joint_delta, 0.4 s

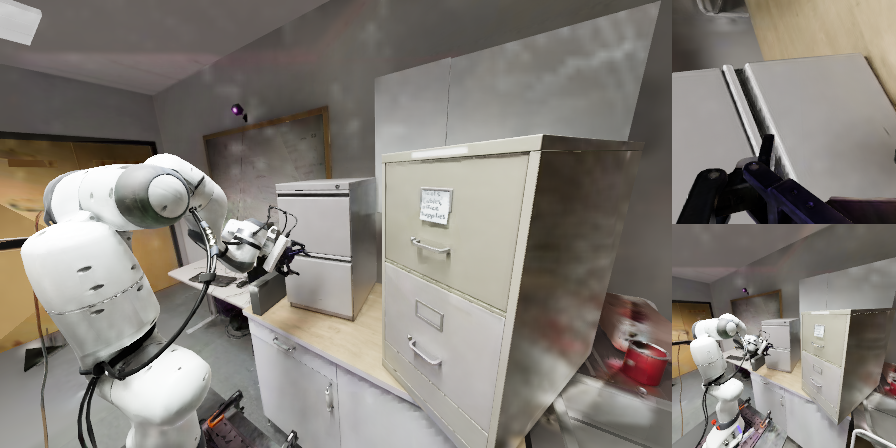R joints 11 -8 11 -136 -74 139 19, 574 112 345, 68 -42 -60, -50 33 -80, 88. Camera -86 -498 730, 81 54 -23, 54 -84 -5

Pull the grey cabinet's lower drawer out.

R525642525560107544762500
